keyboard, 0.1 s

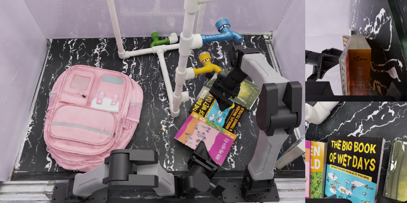R 273 892 513, -35 93 -6, 45 22 87, 74. L 156 910 339, 55 19 82, -14 98 -13, 30. Camera 953, -2 86 51, 100 3 0

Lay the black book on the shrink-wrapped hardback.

R> d3 f1 w5 L> d4 w5 x30
